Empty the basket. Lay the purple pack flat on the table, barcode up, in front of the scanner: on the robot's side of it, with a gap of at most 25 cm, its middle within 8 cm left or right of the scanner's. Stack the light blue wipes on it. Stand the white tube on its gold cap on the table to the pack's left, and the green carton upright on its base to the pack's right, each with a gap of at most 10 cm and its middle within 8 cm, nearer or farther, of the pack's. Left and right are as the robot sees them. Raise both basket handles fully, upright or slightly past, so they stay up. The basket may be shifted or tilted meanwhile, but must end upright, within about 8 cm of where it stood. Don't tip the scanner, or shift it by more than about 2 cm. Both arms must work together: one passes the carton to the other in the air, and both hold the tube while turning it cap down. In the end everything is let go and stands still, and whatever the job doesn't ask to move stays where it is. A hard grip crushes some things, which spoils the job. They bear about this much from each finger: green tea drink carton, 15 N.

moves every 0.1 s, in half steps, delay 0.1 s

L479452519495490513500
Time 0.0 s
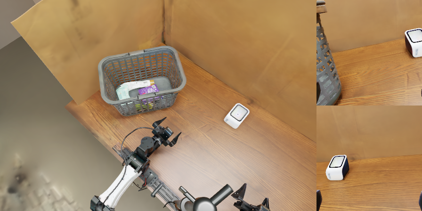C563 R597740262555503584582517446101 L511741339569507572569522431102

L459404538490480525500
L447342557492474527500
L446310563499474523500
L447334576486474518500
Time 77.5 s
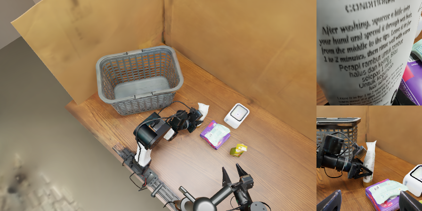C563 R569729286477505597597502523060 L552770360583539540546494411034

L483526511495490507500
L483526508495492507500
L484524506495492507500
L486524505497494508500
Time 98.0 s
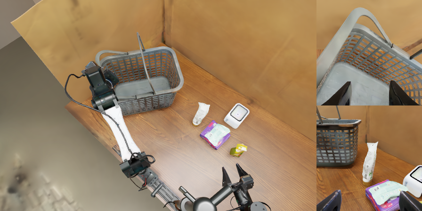C563 R569728286477505597597501523060 L439687382489551585581455537035

L572482531489534550495
L572488531493532552500
L577500530494526549500
L575510532492522548500
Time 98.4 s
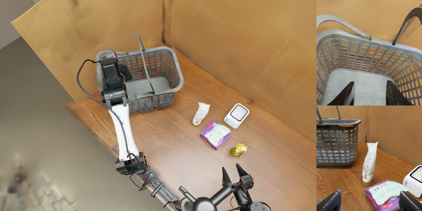C563 R569728286477505597597501523060 L455681385495550586596479518031

L564514531493516539500
L551516529493510534500
L523512517495504524500
L504506504495500515500
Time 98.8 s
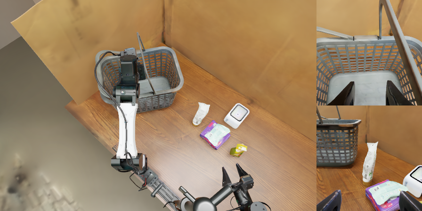C563 R569728286477505597597501523060 L467681387495550586599495508031

L491492478495496510509
L493480457497498506509
L498464439500500503520
L502450428503500503516
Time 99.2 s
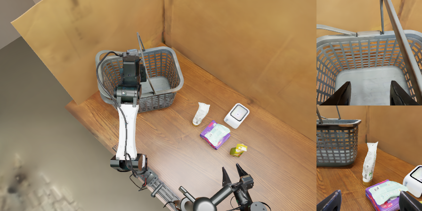C563 R569728286477505597597501523060 L466680381492554584600500509047

L504456445504500502507
L503472468
L500496492
L501508504
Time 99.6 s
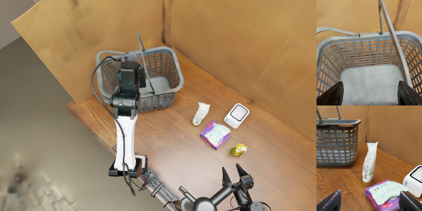C563 R569728286477505597597501523060 L467672372492550586600501509054

L501510507
L501510507
L501512507
L502512509
L501510507
L501510507
L501510507
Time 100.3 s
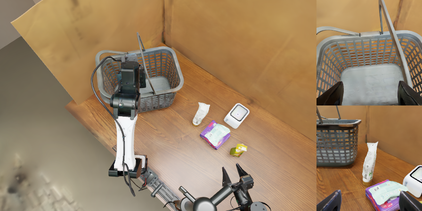C563 R569728286477505597597501523060 L467672373492551586600502509054

L500506506
L500504503
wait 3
L457524491501484477500
L412546481503466456500
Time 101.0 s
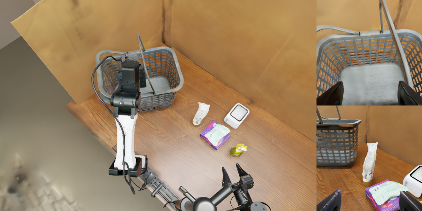C563 R569728286477505597597501523060 L465674373491552585599499511054

L385562467508458441500
L391558458516460434500
L404558460523468433495
L411562465527474435495
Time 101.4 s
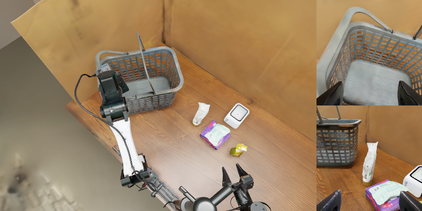C563 R569728286477505597597501523060 L442684368478552582588475540053

L427570477530486432494
L443570485533496429500
L473560500534512431500
L494548508535520435500
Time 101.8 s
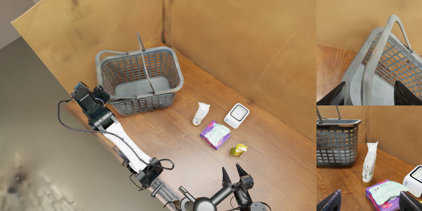C563 R569728286477505597597501523060 L421698362479546586563439548047

L516532515531526448500
L525524515522526456500
L528508510515520472500
L521500505511514485500
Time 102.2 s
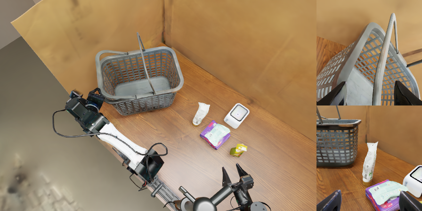C563 R569728286477505597597501523060 L422703365495538592551421535047

L514500501506510492500
L510502499504506496500
L507502499503506497500
L506502497503504497500
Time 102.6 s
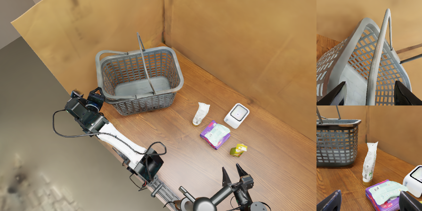C563 R569728286477505597597501523060 L423702365499537593550419532047

L504502499
hold
hold
hold
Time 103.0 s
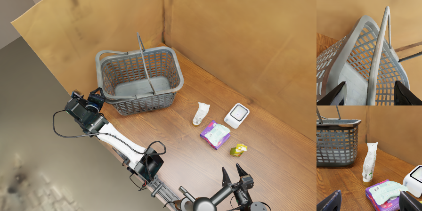C563 R569728286477505597597501523060 L423703365501536593549418531047

hold
hold
L500506524
L501514551500500503500
L507516564497502506500
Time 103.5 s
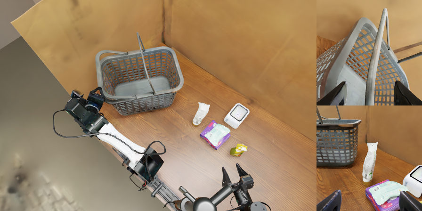C563 R569728286477505597597501523060 L424701368501532595552419527047

L507520564493500507500
L513498550492500521495
L518472540496504534495
L530438530499508550494
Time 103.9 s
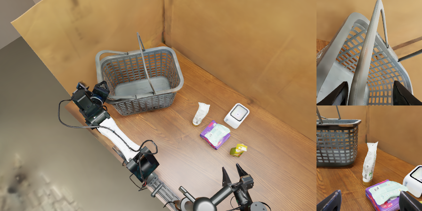C563 R569728286477505597597501523060 L428704377504535593558423527042

L540418523502512561500
L556412522503516568495
L564416520503518571500
L570424517504518572500
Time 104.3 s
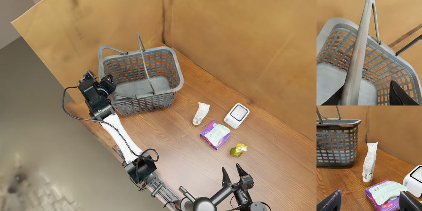C563 R569728286477505597597501523060 L438693381504537593579441520036

L572428516505516571500
L576440515505514571495
L576446515507514572495
L573456512505512571495
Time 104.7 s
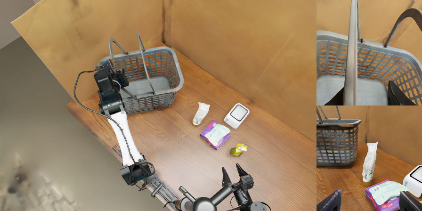C563 R569728286477505597597501523060 L454687385506538592595469506032

L569462510505510571500
L556468508507506564500
L539472507507504556500
L514472495507498540500
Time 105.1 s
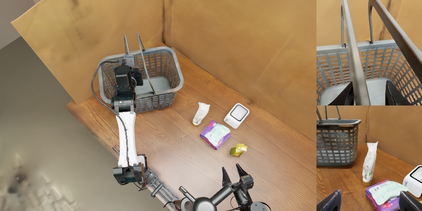C563 R569728286477505597597501523060 L467685387507538592600495495030

L499468484507496529500
L495458459506498519510
L493448433507498513510
L494432419511498509521
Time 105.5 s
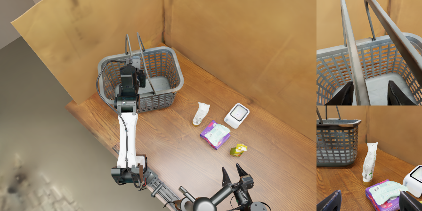C563 R569728286477505597597501523060 L468686383502541591600507494039

L492426418512498508516
L492440435511496506507
L494456452508498506500
L496470471505498506500
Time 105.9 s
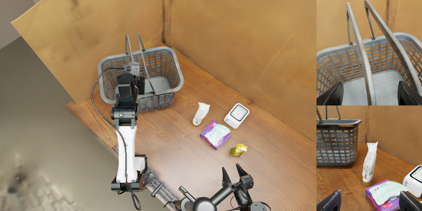C563 R569728286477505597597501523060 L468678372502538593599509494054

L496476484504498504500
L496476490504498504500
L496478490504498504500
L496478490504498504500
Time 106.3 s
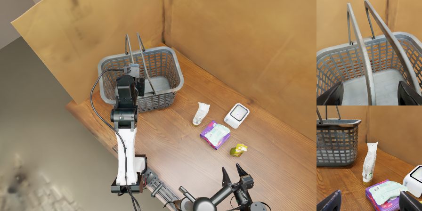C563 R569728286477505597597501523060 L468678371502538593599509494054

L496478493504498504500
L495482494504498504500
L494490497
L496498498
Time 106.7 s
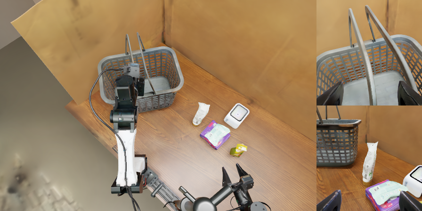C563 R569728286477505597597501523060 L467675370502536593599510494054

hold
hold
hold
hold
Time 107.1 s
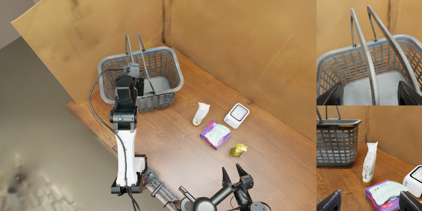C563 R569728286477505597597501523060 L467675370500536593599511495054

hold
hold
hold
hold
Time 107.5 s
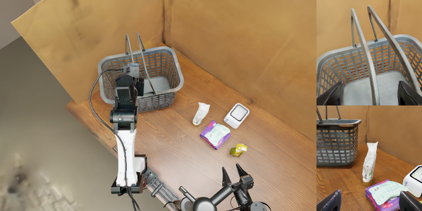C563 R569728286477505597597501523060 L467675370500536593599511495054

hold
hold
hold
hold
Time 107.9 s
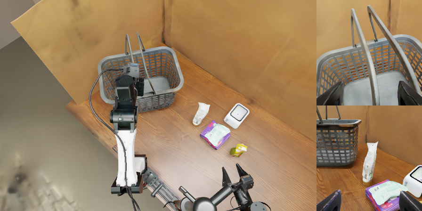C563 R569728286477505597597501523060 L467675370500536593599511495054

hold
hold
hold
hold
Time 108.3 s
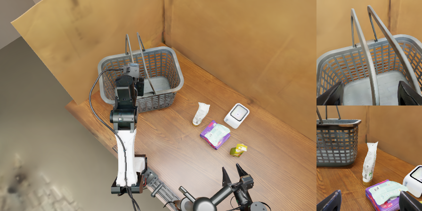C563 R569728286477505597597501523060 L467675370500536593599511495054

done
